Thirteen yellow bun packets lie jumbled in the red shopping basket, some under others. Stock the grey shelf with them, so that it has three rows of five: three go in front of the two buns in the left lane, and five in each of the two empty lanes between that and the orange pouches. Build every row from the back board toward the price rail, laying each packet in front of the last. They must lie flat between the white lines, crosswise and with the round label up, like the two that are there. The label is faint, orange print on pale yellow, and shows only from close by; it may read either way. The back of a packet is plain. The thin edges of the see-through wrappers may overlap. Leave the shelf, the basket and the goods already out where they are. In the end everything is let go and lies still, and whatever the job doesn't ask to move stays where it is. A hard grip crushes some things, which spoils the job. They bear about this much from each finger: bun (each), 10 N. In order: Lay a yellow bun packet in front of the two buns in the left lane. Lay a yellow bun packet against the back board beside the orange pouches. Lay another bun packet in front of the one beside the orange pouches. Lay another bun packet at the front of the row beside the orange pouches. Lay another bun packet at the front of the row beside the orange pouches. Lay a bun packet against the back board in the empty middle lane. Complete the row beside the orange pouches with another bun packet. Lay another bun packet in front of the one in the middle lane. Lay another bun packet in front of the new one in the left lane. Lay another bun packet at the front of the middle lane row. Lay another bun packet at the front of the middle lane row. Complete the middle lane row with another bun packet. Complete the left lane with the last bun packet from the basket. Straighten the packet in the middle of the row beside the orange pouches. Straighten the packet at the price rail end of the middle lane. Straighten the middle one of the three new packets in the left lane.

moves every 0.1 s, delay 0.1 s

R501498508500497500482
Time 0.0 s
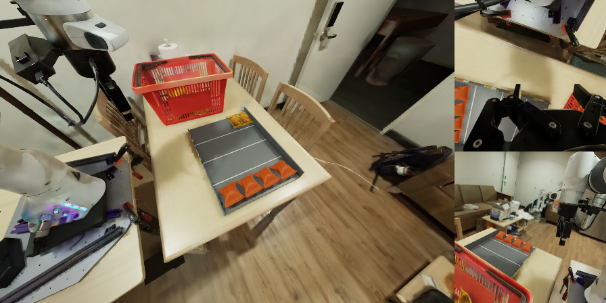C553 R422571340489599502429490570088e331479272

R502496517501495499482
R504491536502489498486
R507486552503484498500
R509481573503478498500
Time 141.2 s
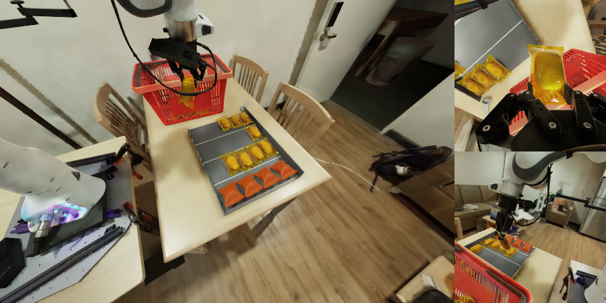C553 R462577391484595526403480515052e382469310

R533554440523475496500
R536556442523476494500
R539557443524476493500
R539558444524477492500
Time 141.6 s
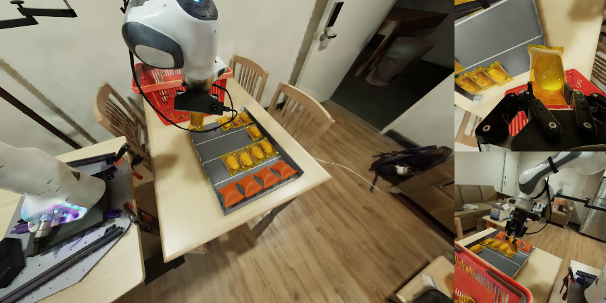C553 R470591372479590539402482490052e387470310

R540557446524477492500
R537556461520482493500
R532556476516486494500
R523548495511491496500
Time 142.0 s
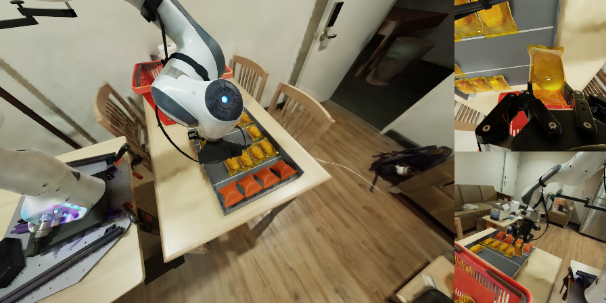C553 R478611351475581553407495465052e405478313

R515539508508494498500
R511528515506497499500
R510520516505498499500
R511509512504499498500
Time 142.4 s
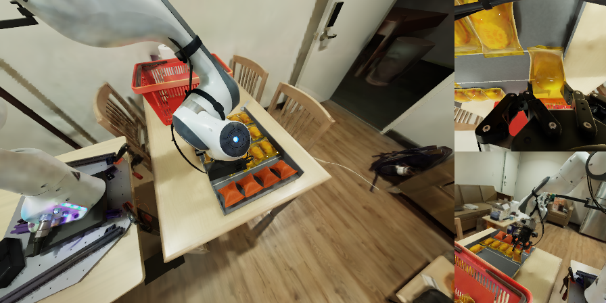C553 R480624350472579555409497459052e416486316

R512505507504500497500
R513504505503501497500
R513504505503501497500
R514504502503501497500
R515504499503501497500
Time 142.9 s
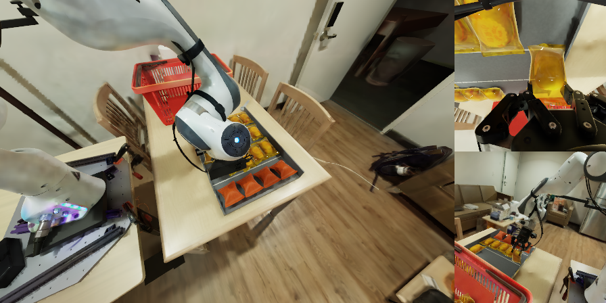C553 R480625351472578556409497458052e417487316

R516505494503501498500
R518506490
R519508486
R520510483
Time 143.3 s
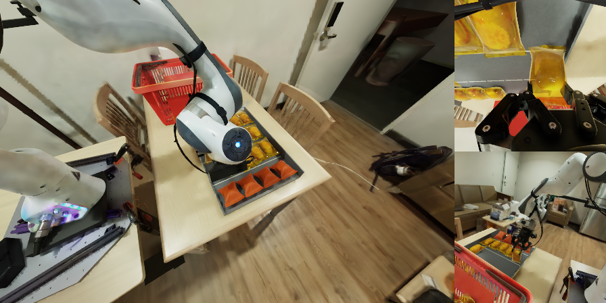C553 R481625350472577557409498458052e418488316

R521513481
R521516479
R521519478
R521523477498499498500e520518494
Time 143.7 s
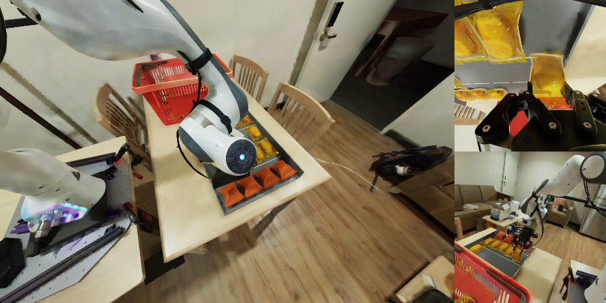C553 R484626345473576559409499460052e420489314

R520526478498499498500e522520494
R519529480498498498500
R516525489498498498500
R511520496498498498500
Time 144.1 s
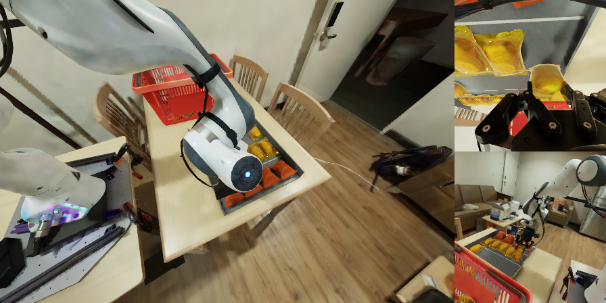C553 R487629338474576560408499461052e423492311

R508515502499497499500
R505512505499497499500
R504511506
R504510506
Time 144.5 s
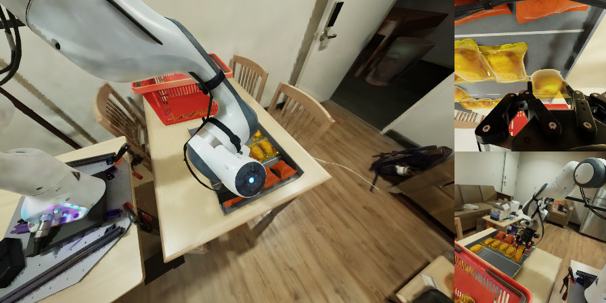C553 R489631336474577559408499460052e425494311

R503510506
R503510506
R503510506
R503510506
R503510506
R503509506
R503509506
R503509506
R503509506
R503509506500498499510
R503508506500498499510
R503507505500499499507
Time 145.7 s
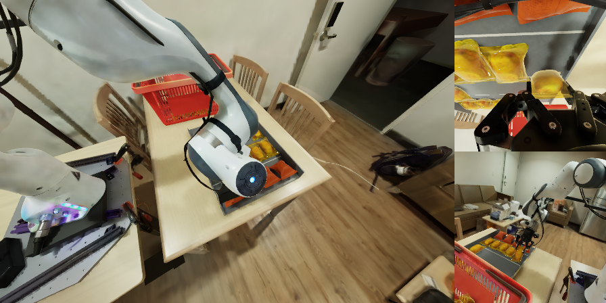C553 R489631336474577559409500460055e426494311

R503502503
R506489496
R507477492
R509458487
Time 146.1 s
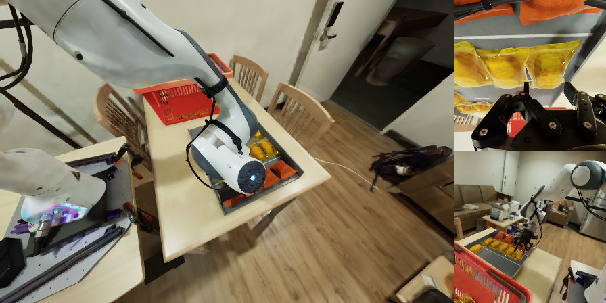C553 R489635338473577558409499458062e427496311

R507441483499501499500
R494429504495503500500e456456490
R480423528492505501500e440446496
R464426554489506501525
